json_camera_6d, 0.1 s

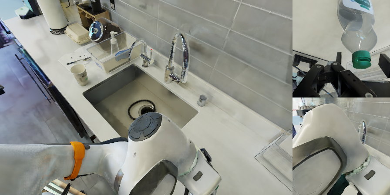R 194 256 497, 57 61 55, 21 -76 62, 66. Camera 762, 0 -63 -77
{"arm": {"position": [0.194, 0.256, 0.497], "rotation": [-0.792, 0.238, 0.562, 0.209, -0.759, 0.616], "gripper": 0.066}}

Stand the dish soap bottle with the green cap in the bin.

{"arm": {"position": [0.194, 0.254, 0.497], "rotation": [-0.791, 0.241, 0.562, 0.208, -0.758, 0.618], "gripper": 0.066}}
